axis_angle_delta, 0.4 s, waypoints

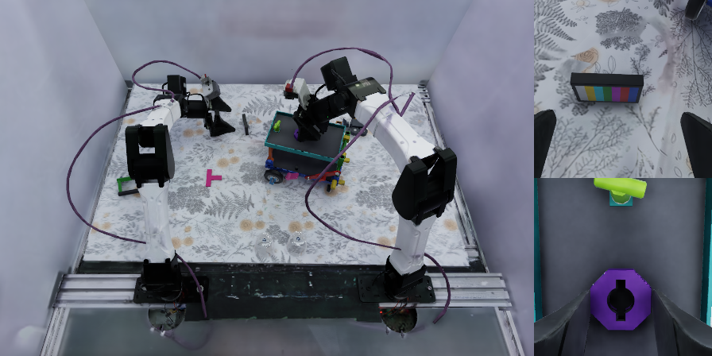R 392 -57 195, 21 67 -72, 96 -29 0, 42. L 539 166 82, 19 -95 -27, -98 -21 3, 87. Camera -194 36 937, 50 1 -86, 0 -100 -1

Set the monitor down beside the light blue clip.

right position: 0.5 -0.2 0.0; rotation: 0.04 -0.11 0.99 4.4; gripper: 0.0
left position: 1.0 -1.1 -1.0; rotation: -0.08 -0.83 -0.56 1.8; gripper: 8.8
